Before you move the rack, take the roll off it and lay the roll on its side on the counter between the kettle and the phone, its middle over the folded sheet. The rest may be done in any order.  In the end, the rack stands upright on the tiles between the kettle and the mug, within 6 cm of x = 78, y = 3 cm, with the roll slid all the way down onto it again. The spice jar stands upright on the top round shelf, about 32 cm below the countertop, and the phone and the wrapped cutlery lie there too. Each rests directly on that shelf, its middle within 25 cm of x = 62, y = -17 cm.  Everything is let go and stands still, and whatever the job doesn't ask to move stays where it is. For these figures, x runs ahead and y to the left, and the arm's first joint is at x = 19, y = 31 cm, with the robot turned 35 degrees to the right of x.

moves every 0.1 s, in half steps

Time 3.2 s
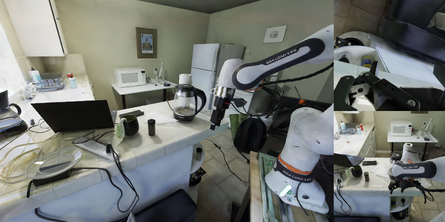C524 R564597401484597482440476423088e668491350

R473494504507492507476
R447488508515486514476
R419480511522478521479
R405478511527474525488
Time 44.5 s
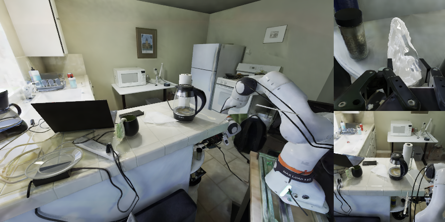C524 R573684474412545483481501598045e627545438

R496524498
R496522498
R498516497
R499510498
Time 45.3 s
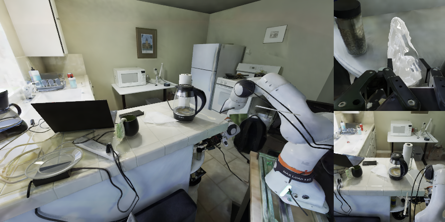C524 R572688474413546483480500598045e625548438

R500496497
R500494497
R499494496
R499494496
R499494496
R500494497
R500494497
R500494497
R500494497
R500494497
R500494497
R499494498
R500496500
hold
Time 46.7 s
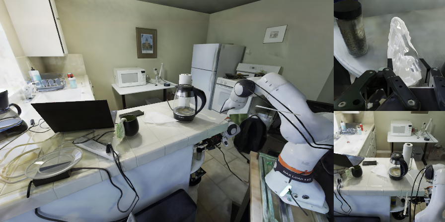C524 R572687473413545482480500598045e625547438

hold
hold
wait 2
R500500500500500500540
R500500500500500500540
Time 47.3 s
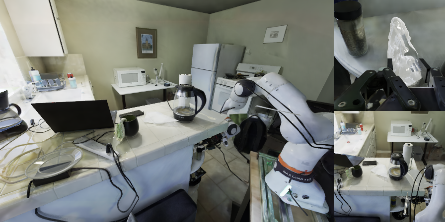C524 R572687473413545482481500598049e625547438

R500500500500500500540
R500500500500500500535
R500500500500500500526
R500500500500500500517
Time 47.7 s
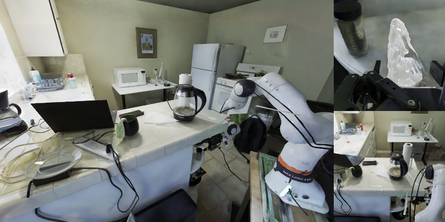C524 R572687473413545482481500598083e625547438

R500500500500500500509
hold
hold
R529494506
R557488511
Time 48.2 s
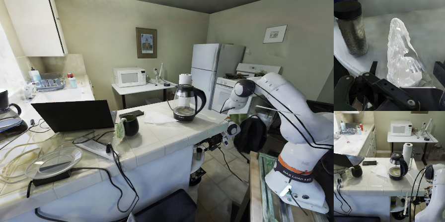C524 R574687474413546483481500598088e626547438

R581476514
R594464515
R584460512
R585438523502494496500
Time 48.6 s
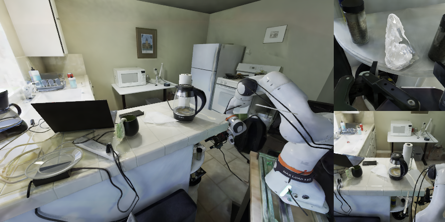C524 R587683477412546484482500598088e630544438

R588418534504492492500
R571402562512488482500
R551392586519484475500
R527392604523482467500
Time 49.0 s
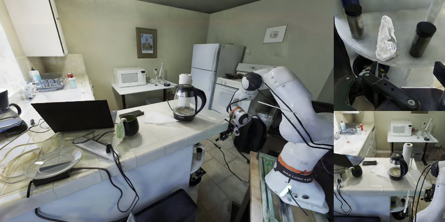C524 R598669488416552484478494597088e633535435

R509400613528480460500
R498406614530478456500
R493406611532478458500
R492398599534482461500
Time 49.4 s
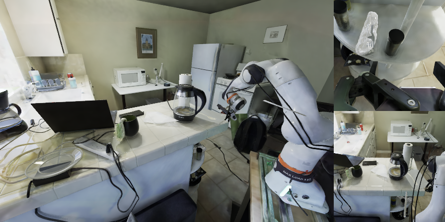C524 R597651504428568486466483593088e628524428

R493388591536484467500
R492378572536486475500
R490368559537488479500
R486360542536488485500
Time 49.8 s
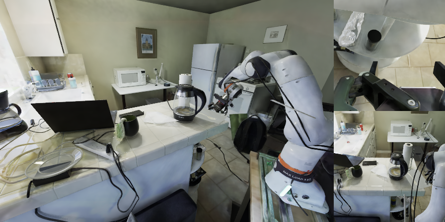C524 R593631515435576495458470585088e625514420

R482356527535490487500
R480354514533490491500
R480354507534490493500
R478354503534490493500
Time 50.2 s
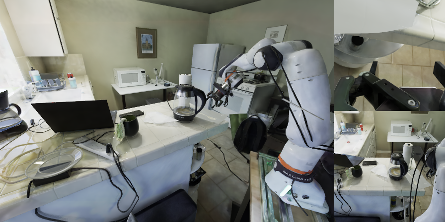C524 R588607519436577504453457577088e627504409

R478354503537490493500
R478354503537490493500
R476354505537490493500
R474354501537488493500
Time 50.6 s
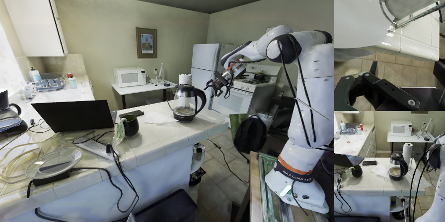C524 R583583519435575513450445567088e631496398

R470356502537488493500
R460358496537486493500
R451362490537484493500
R440366484537480493500
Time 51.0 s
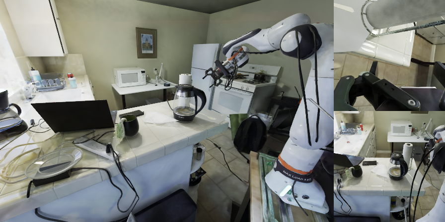C524 R576560517433572520446435554088e635491388

R431368478539478492500
R422374472539476492500
R415378470537476491500
R409386464537474491500
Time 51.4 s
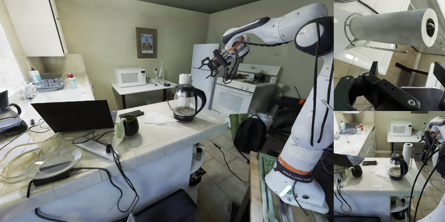C524 R564541510431569522441428537088e638488380

R405390462535472490500
R411410468532476490500
R418428475530478491500
R425442480529480489500
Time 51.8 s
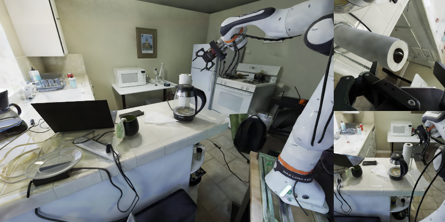C524 R550528500429567520436426520088e639487376

R444460493525486490500
R439466494526486492500
R433468491527484490500
R422468484529482489500
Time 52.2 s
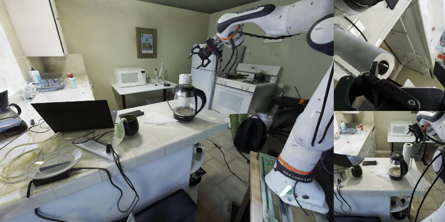C524 R541524495429568519433427508088e638487375

R434470490526486492500
R430478491526486492500
R426484489529484492500
R416490486532482490500
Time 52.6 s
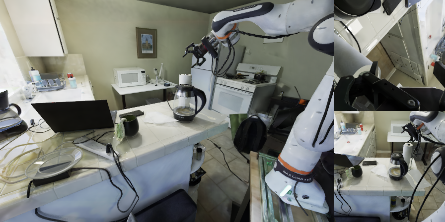C524 R531522489429568519431428496088e637487374

R427492493527486490500
R425502494527486490500
R422510497527486490500
R412518494530484491500
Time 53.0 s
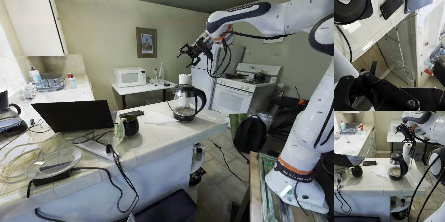C524 R521522483430568519429431485088e635487374

R424516500526488492500
R420520498527488490500
R419524496527486490500
R411526492530484491500
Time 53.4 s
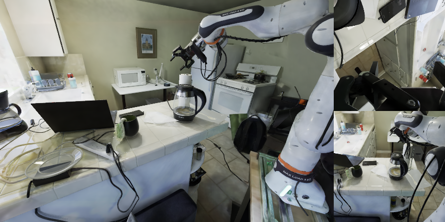C524 R511526478431570520428436474088e631488375

R424520497527488493500
R422522497527488493500
R419522496529486492500
R411526492530484491500
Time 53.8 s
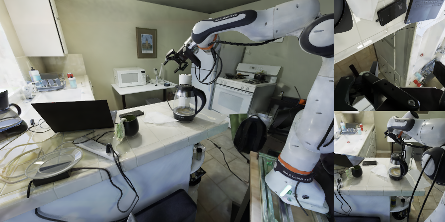C524 R501531474432571521427441464088e627489376

R422518497527486493500
R416518496525486494500
R412518496528486495500
R402520493530484494500
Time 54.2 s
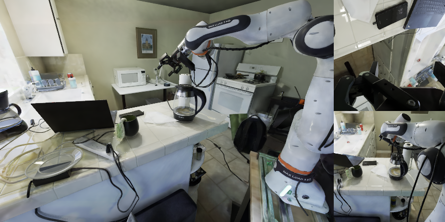C524 R492536469434572522428448454088e623490377

R413514498527486496500
R407516497525486497500
R406518498527484496500
R398522494528482495500
